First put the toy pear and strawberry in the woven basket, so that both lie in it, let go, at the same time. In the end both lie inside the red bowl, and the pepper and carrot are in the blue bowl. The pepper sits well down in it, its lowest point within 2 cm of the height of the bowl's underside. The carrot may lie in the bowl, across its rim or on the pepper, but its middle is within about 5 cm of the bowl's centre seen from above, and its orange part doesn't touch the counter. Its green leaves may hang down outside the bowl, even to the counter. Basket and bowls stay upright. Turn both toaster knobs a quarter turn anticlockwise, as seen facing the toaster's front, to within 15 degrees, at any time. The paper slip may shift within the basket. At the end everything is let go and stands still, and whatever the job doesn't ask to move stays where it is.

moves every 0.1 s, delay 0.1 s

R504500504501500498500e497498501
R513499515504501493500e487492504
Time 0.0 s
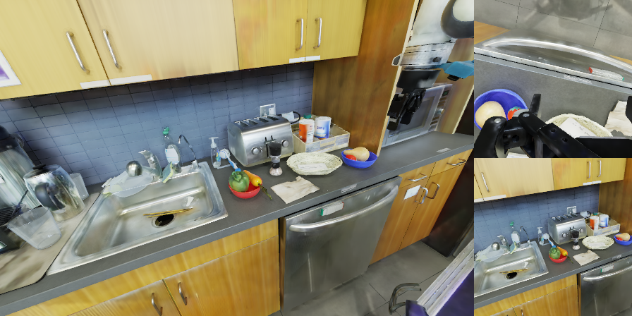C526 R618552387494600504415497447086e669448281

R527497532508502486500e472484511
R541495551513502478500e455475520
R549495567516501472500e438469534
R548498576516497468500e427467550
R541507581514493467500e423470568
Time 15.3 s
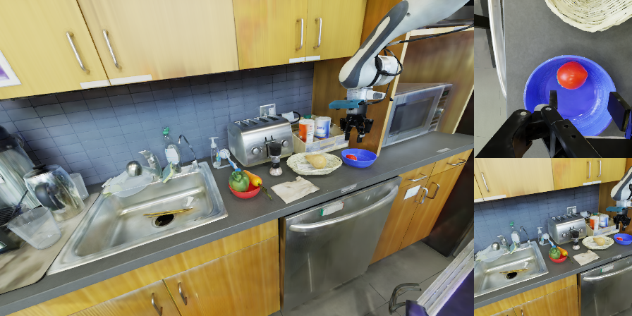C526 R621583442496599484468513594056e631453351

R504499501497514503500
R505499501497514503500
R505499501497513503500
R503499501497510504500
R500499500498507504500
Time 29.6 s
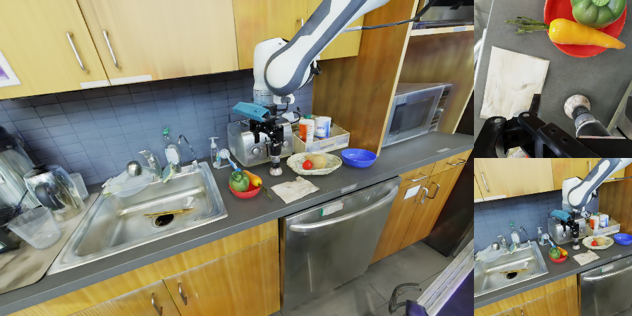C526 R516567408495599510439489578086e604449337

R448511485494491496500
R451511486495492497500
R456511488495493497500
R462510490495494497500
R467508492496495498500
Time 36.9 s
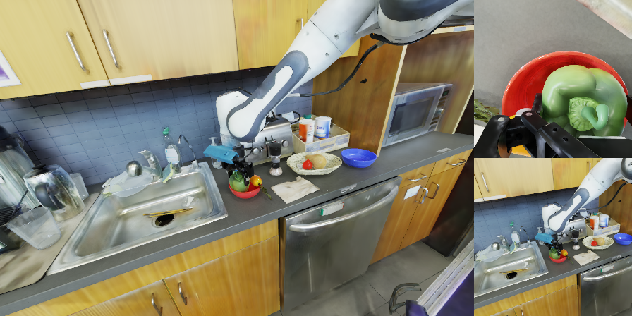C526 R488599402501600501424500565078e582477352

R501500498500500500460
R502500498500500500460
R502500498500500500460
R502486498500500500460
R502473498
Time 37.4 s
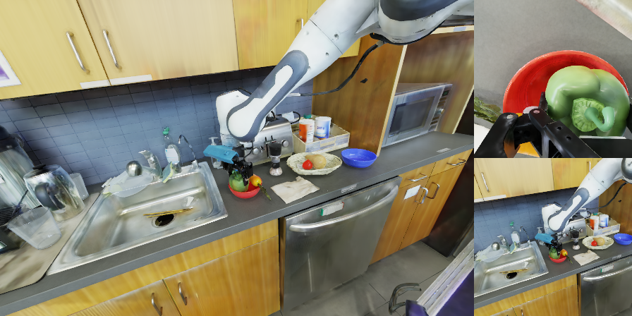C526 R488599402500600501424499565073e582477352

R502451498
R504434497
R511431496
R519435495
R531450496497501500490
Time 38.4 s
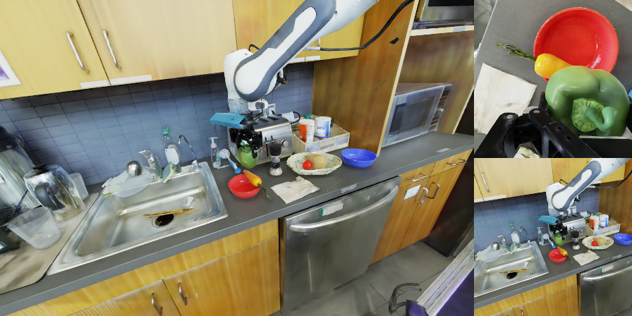C526 R502571407503600504429499570073e594460345

R550493497498502503490
R549494497498501503490
R549495499498501503490
R549495500498501503490
R548495501499502503490
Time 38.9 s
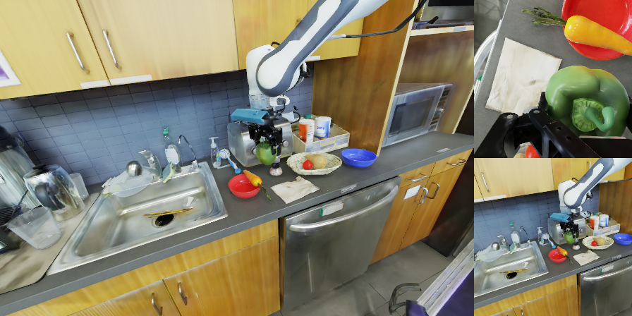C526 R520570409503600502433501574073e603452341

R548495502499502503490
R548495503500502503490
R547495503500501503490
R547496504500501503490
R547496505500502503490
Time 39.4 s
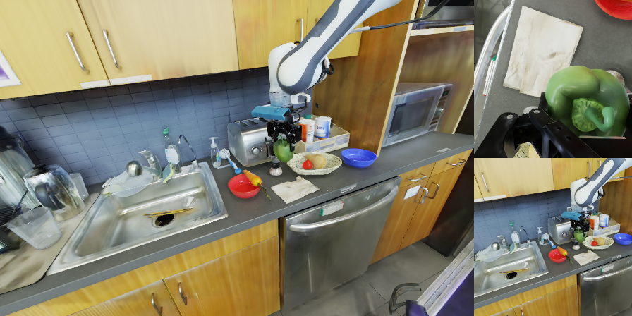C526 R538571412503600502437501578073e610447337

R545496506500502503490
R545496507500502503490
R545496508500501503490
R544497508500501503490
R544497509500501503490
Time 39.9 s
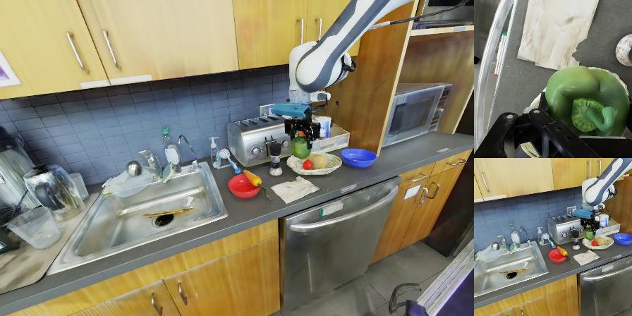C526 R556572416503600502441501581073e616444334

R544498510500502503490
R543498510500502503490
R543498511500502503490
R543498512500502503490
R542498512500501503490
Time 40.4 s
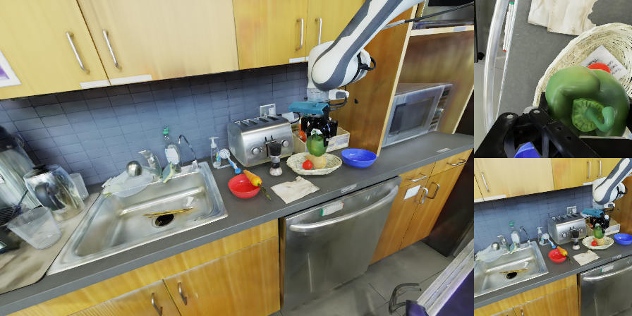C526 R573573421504600501446501584073e620443333

R542498513501501503490
R542499514501502503490
R540499514501502503490
R541500515501502503490
R541500516501502503490
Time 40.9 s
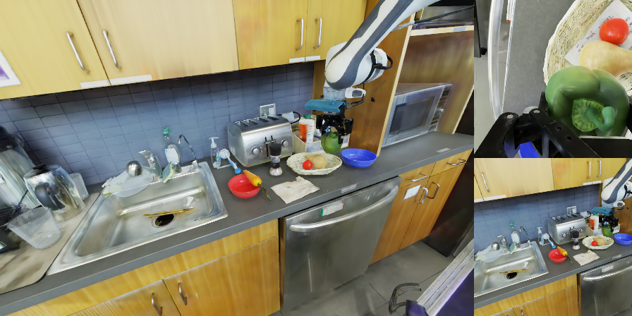C526 R590574426504600501451501587073e624443333

R540501516500501503490
R540502517500501503490
R540503519500501503490
R538504521501502503490
R538506524501502503490
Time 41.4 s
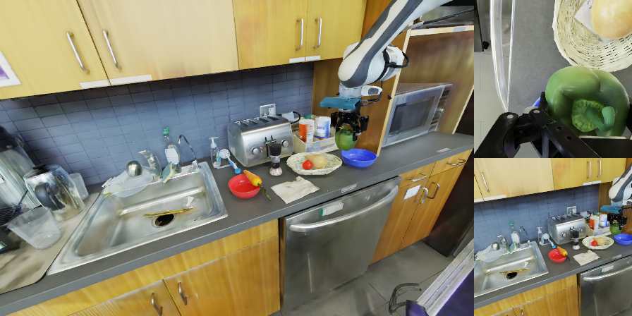C526 R608574431504600501456501590073e627443334

R538508527500502503490
R537509528500502503490
R537513529500502503490
R536516528500502503490
R533523527500501503490
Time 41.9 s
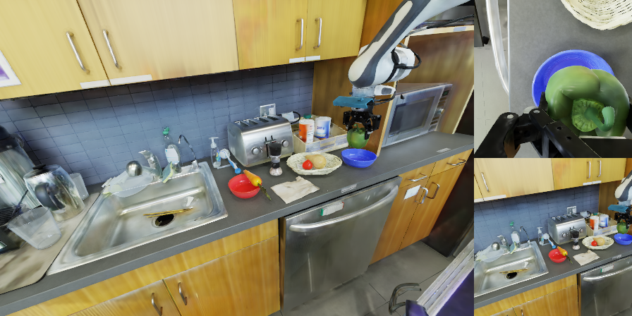C526 R623577437503600501462501592073e630445339

R530529526
R519524521
R511527518
R504527516501498502490
R502527514501498502490
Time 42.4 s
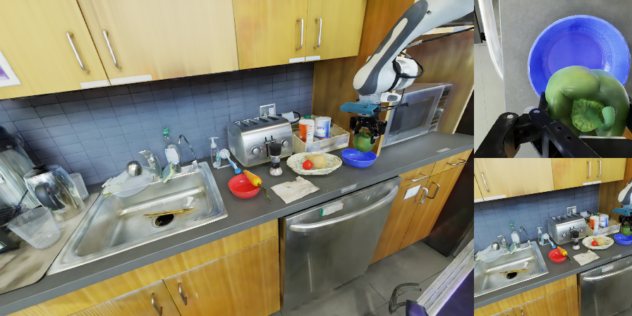C526 R633585441503600500464501593072e633449346

R501520513501498502490
R501518512501498502490
R501515511501498502490
R501514511501498502490
R501513510501498502490
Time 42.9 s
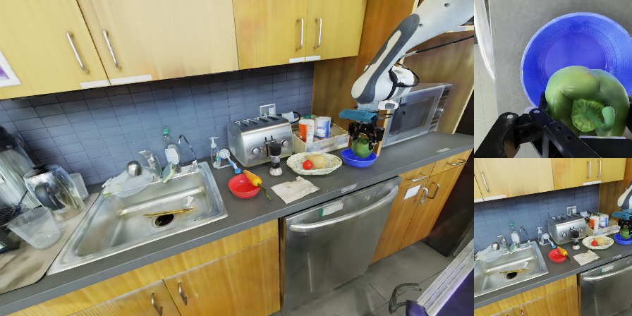C526 R633592442503600500464501593072e633452351

R501511510501498502490
R501510510501498502490
R501510510501498502490
R501511510501498502490
R501510510501498502490
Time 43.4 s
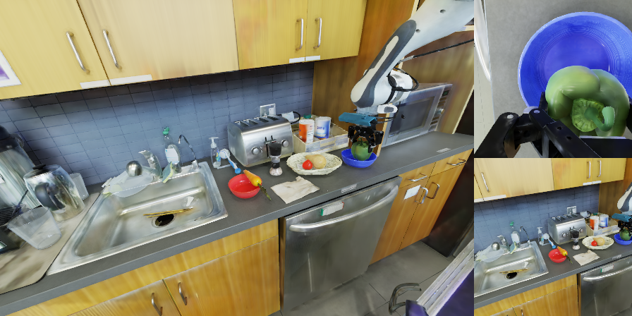C526 R633596442503600500464501593072e633454353

R501508510
R502505510
R502503510
R502502510502498502490
R501502508
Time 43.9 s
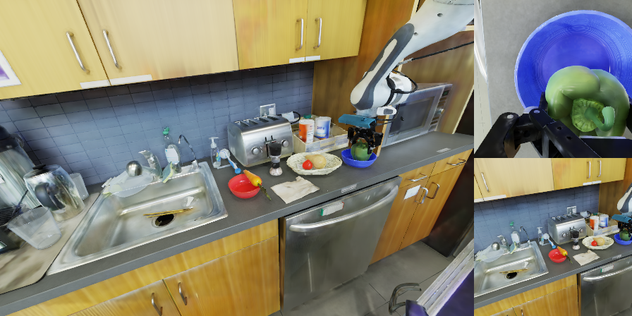C526 R633597443503600500463501593072e633455354

R500503505
R498502502
R497501501
R497500500
R498499500
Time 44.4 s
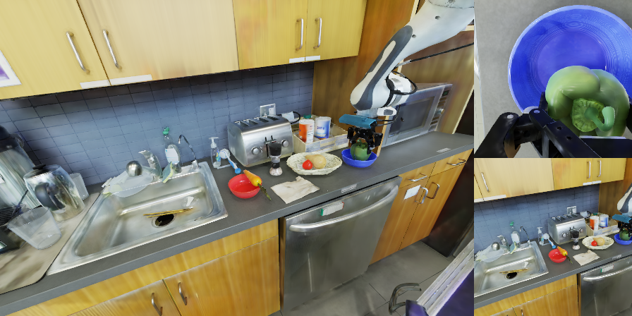C526 R634598445501600501462499593072e633456356

hold
hold
hold
hold
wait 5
R500499499499500500514
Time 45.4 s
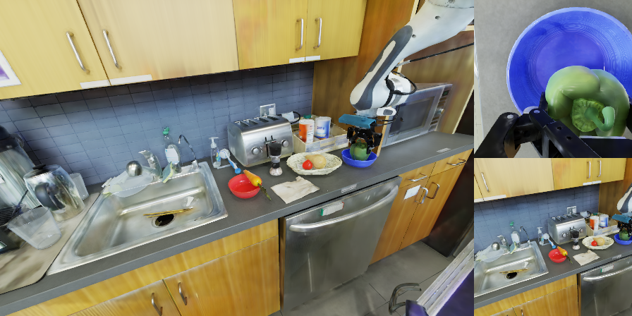C526 R634598445501600501462499593072e633456356

R500499499499500500514
R500499499499500500514
R500499499499500500507
R500485498
R500471498
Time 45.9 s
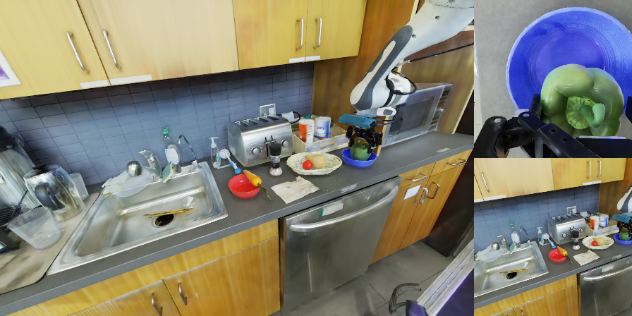C526 R634598445501600502462499593086e633456355

R493459498
R486452498
R478460499504494503500
R472470499508489506500
R467483498511483508500
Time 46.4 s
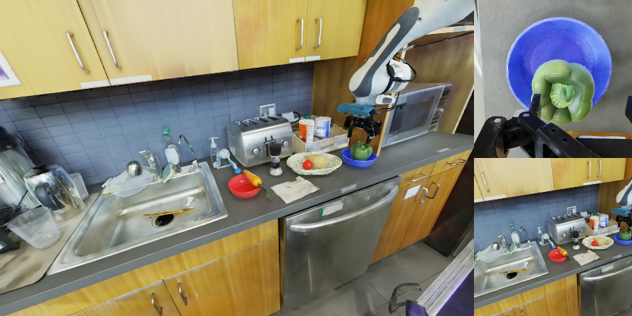C526 R629585448499600504459496591086e633451350

R465492498513481509500
R463496498514480509500
R461497499515480509500
R460496501515479509476
R460495501515479508476
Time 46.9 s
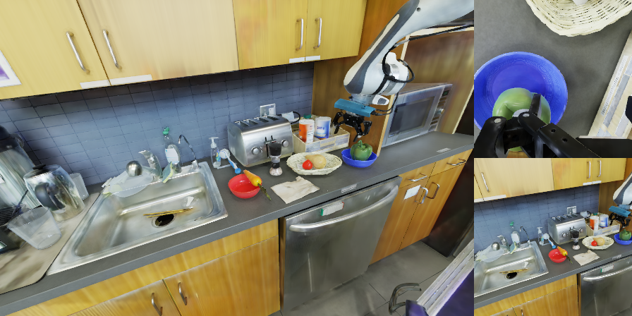C526 R613582450482597517441475576084e634449346

R460495502515479508479
R460497504515480508490
R460500505515480508500
R460502507515480508500
R459504508515480509500
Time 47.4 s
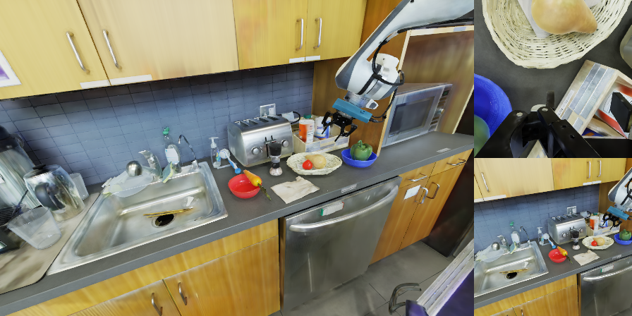C526 R595578451463589528427454551061e637449346

R458504510515480509500
R457503513515480510500
R456502515516480511500
R456502516516481511500
R458503516514482511500
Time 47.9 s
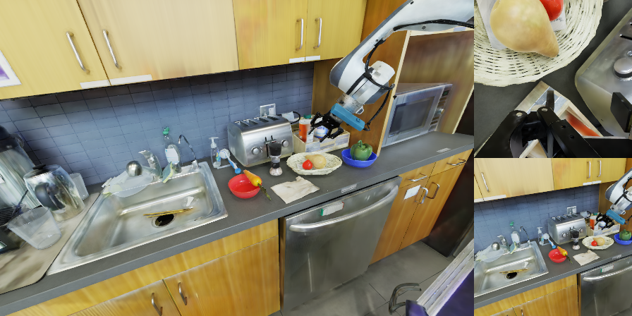C526 R579576451445578530423439520062e647455352

R468505514511487509500
R472505513509489508500
R476505511508490506500
R477505509508491505500
R480505507507492504500
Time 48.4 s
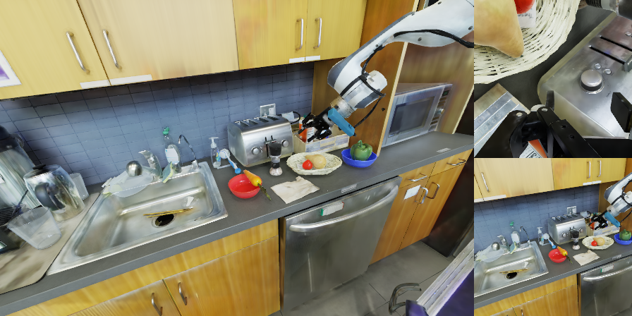C526 R567575455432568528429429499062e657465359

R483505506506494503500
R487506505505495502500
R488506504504495502500
R489506504504496502500
R489506503503495502500
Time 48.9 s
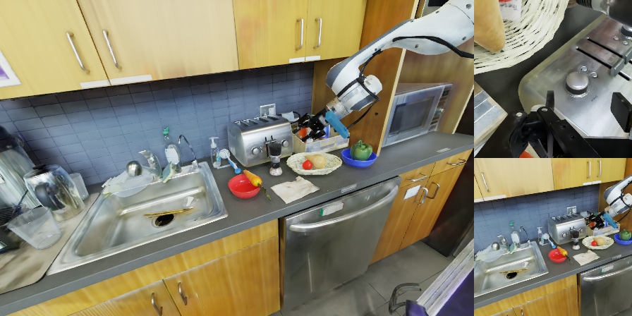C526 R561575456427563527433427489062e660471363

R490507502503496501500
R492507501502497501500
R494507500
R496507500
R497508499
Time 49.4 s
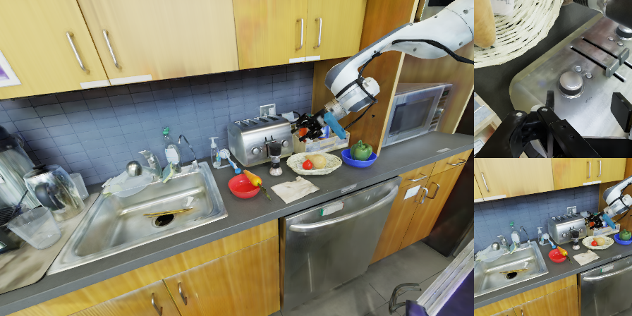C526 R559574457425560526435425485062e662474364

R498508499
R498507499
R499506500
R501504501
R501503501
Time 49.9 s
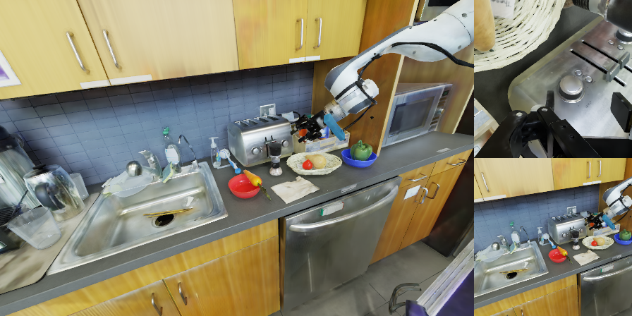C526 R558576456424560525436425483062e662475365

R501502501
hold
hold
hold
hold
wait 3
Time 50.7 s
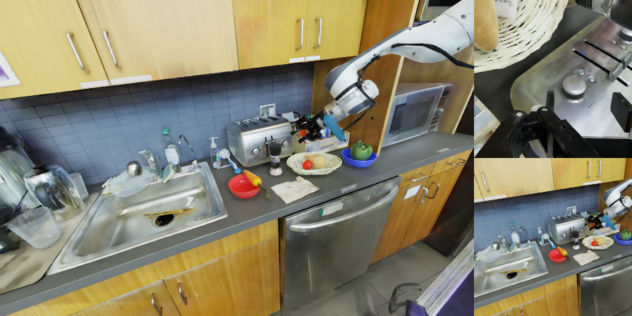C526 R558576457424560526435426484062e663476365

hold
hold
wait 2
R493506502
R485512505500499499500
R485512505
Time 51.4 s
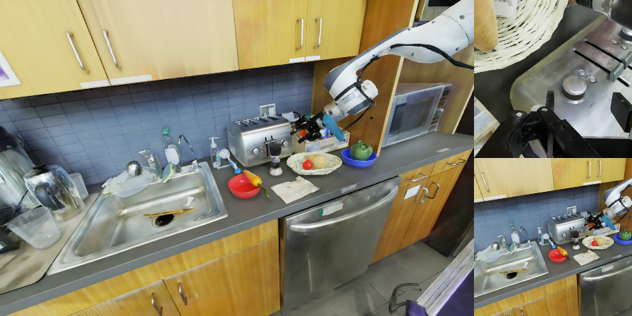C526 R558577457425561526435426484062e661476366

R482514507500499500488
R482514508500499501488
R484514508500500502491
R488512507
R489511506
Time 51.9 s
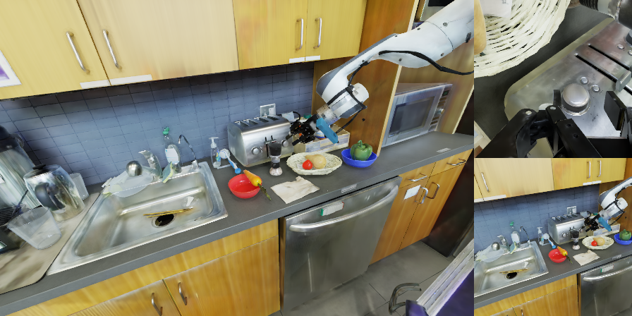C526 R552581458426562525433427483049e656478369

R490510506
R490510506
R490510506
R490510506
R491510505
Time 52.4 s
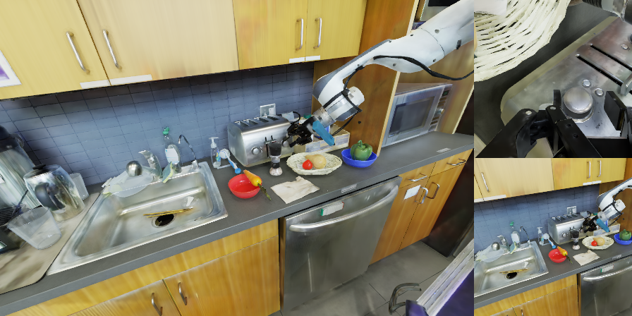C526 R549583460425562525434427483049e655481371

R492509504
R494507503
R496506503
R497505502
R498505502
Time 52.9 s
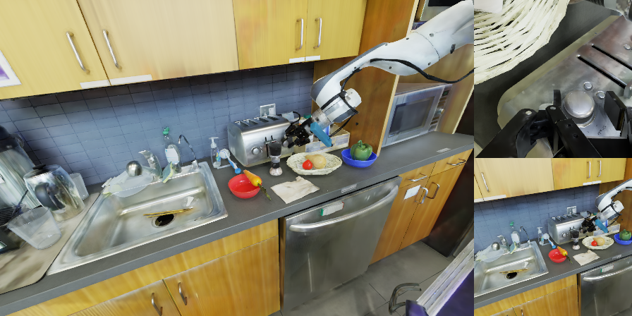C526 R548584460425562525434427483049e654483373

R498504501
R498503501
hold
hold
R499498500
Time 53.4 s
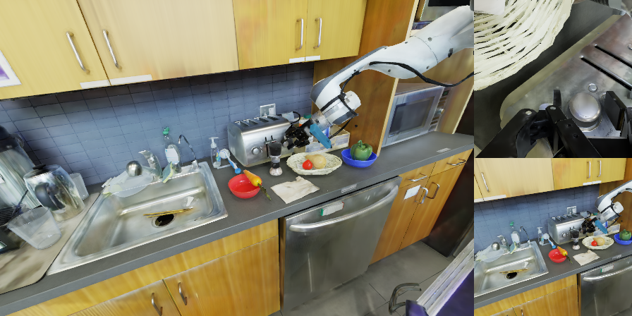C526 R547586461425561525435426484049e654485374

R499497500
R499497499
R499497499
R500498499
hold
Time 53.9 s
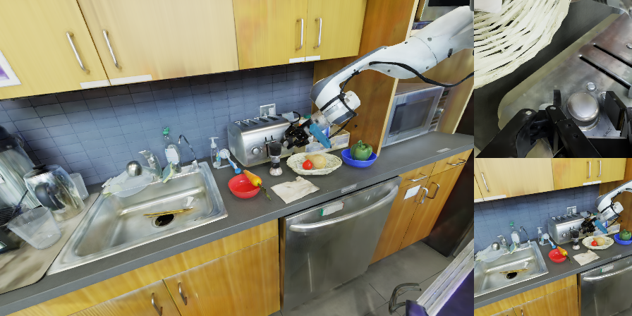C526 R547586461425561525435426483049e654485374

hold
hold
R501500499500499500460
R501500499500499500460
R501500499500499500460
R501499499500499500464
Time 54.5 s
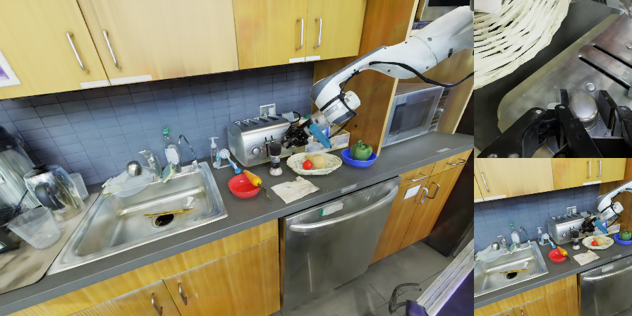C526 R547586461425561525435426483035e654485374

R500498499500499500467
R500499499500499500467
R500499499500499500467
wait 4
R500499499501499498490
R500499499501499497490
R501499499502499493490
R501499499503499490490
R501500499505498486490
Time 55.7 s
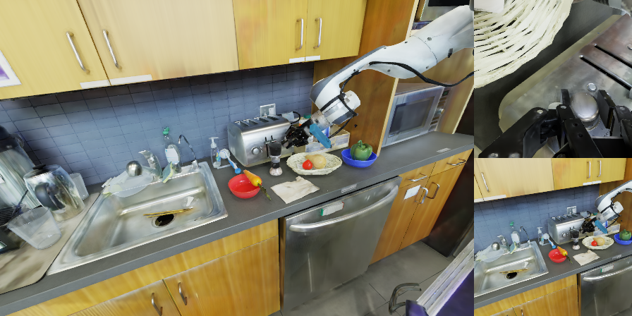C526 R547586461425562525434427482033e653484373

R501500500506499483490
R501500500507499480490
R501500500507500479490
R501499500507501479490
R501499500508501480490
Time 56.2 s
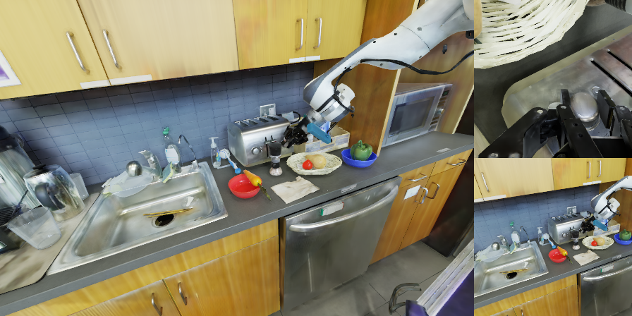C526 R548586461437573526423442475033e641475371

R501499500508502481490
R501499500508502482490
R501499500508502482490
R501499500508502482490
R501499500508502483490
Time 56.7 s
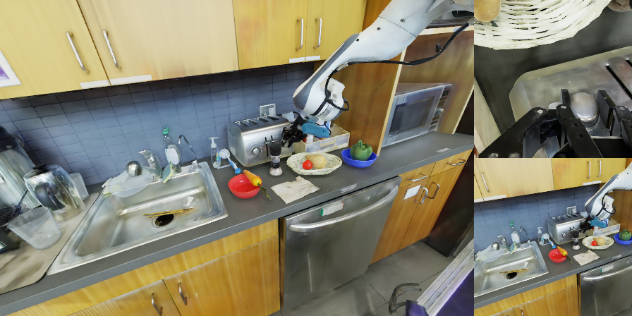C526 R548587461454583531412464468033e623466365

R500499500508502483490
R500499500508502484490
R500499500508502484490
R500499500507503487490
R499499500506503490490
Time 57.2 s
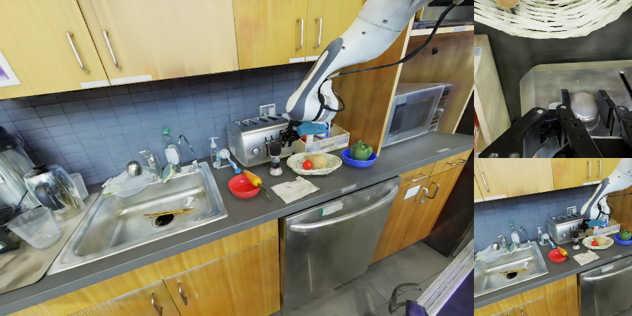C526 R549587461473588538408488463033e605463357

R499498499504504495490
R499498500502504498490
R498498500501504501490
R498498500501504501490
R499498500501504502490
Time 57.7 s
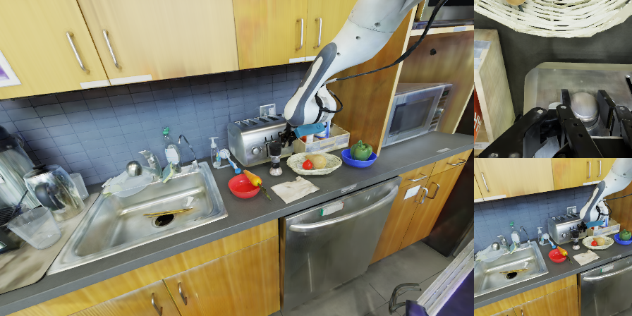C526 R549587461480589541407497463033e598464353

R498498500501503502490
R499498500
R499499501
R499499501
R499498501
